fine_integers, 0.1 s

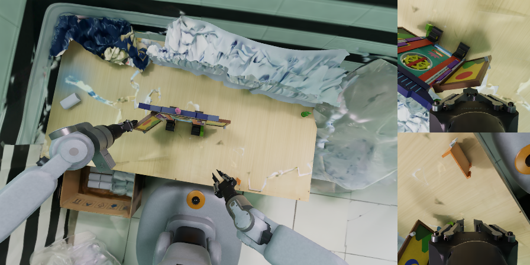R 371 -64 140, 38 36 -85, -78 62 -9, 19. L 525 272 224, 38 -18 -91, -39 86 -33, 0. Camera 473 15 987, 6 2 -100, 15 -99 -1
37089,-6357,14017,-11682,23290,2092,1948,52507,27209,22428,-6553,26973,-3798,0

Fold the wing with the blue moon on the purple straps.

37101,-6379,14001,-11706,23286,2092,1980,50805,24936,22300,-6512,27029,-3784,0
